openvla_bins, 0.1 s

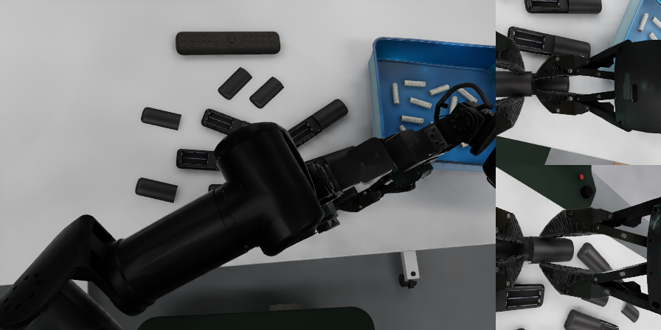R 152 58 901, -67 48 56, -45 -87 21, 14. L 124 65 874, 29 10 95, 44 87 -23, 30. Camera 872, 14 -32 -94

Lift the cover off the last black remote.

128 128 128 128 128 128 38 128 119 131 128 127 125 64
